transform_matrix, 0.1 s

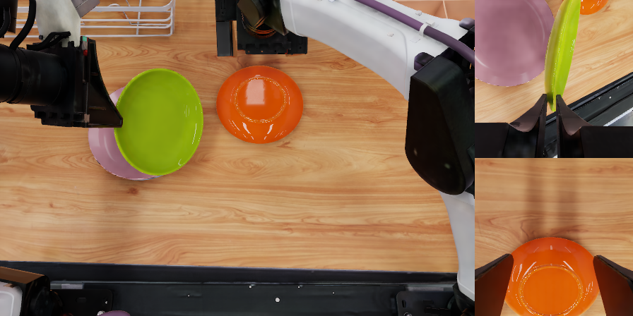R 421 -12 67, 51 -1 -86, 1 -100 1, 84. L 241 186 183, 35 -48 -80, -26 -87 41, 6. Camera -8 14 698, 35 2 -94, 1 -100 -1
right matrix: 0.862 0.007 0.507 0.421 0.013 -1.000 -0.007 -0.012 0.507 0.013 -0.862 0.067; gripper: 0.084
left matrix: 0.900 -0.261 0.350 0.241 -0.066 -0.874 -0.481 0.186 0.431 0.410 -0.804 0.183; gripper: 0.006

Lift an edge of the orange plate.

right matrix: 0.862 0.008 0.507 0.421 0.013 -1.000 -0.007 -0.012 0.507 0.013 -0.862 0.067
left matrix: 0.938 -0.199 0.284 0.246 0.059 -0.717 -0.694 0.191 0.342 0.668 -0.661 0.179; gripper: 0.000
